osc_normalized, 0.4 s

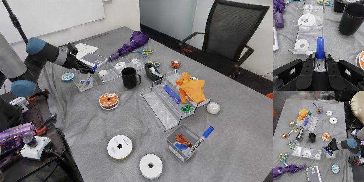R 458 19 113, 68 -5 -73, -8 -100 0, 16. Camera 273 -730 604, 40 62 -68, 81 -58 -6

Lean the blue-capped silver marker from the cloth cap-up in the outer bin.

[-0.003, 0.000, 0.005, 0.000, 0.000, 0.000, 0.99]
